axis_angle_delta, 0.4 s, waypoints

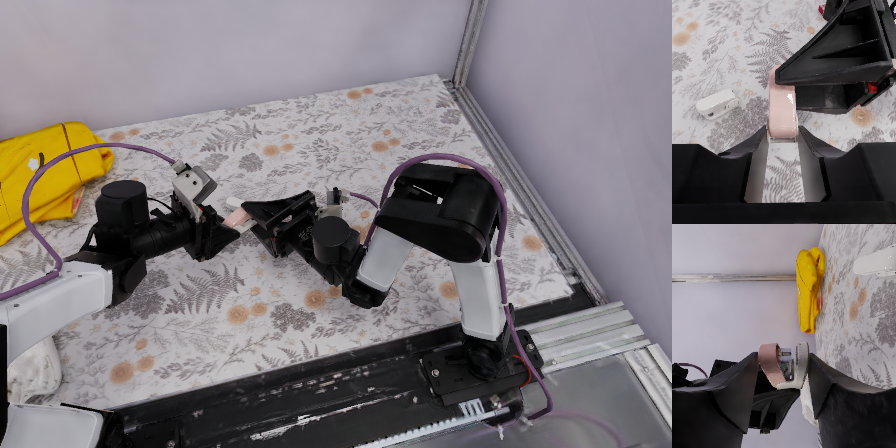R 319 24 141, 88 47 0, 0 0 -100, 48. L 302 71 139, 43 -83 -35, -88 -46 3, 27. Camera -194 5 795, 56 -15 -81, -25 -97 0

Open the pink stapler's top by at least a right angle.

right position: 0.0 0.0 -0.3; rotation: -0.90 0.35 -0.27 0.5; gripper: 6.2
left position: 0.0 -0.2 0.2; rotation: -0.36 -0.91 -0.21 0.8; gripper: 1.9
